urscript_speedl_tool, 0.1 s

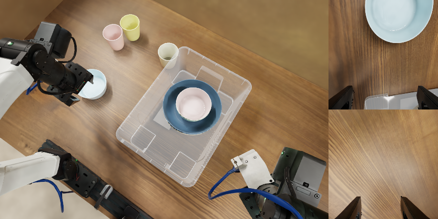R 224 552 -26, 23 97 11, 87 -25 43, 40. L -261 588 261, 9 99 13, 59 -16 79, 64. Camera 755, -2 95 32, 100 2 0

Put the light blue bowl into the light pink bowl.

speedl(in_tool([0.000, 0.000, 0.000, 0.00, 0.00, 0.00]), a=5) # right
rq_move(147) # right
speedl(in_tool([0.193, -0.107, 0.109, -0.03, 0.05, -0.02]), a=5) # left
rq_move(82) # left
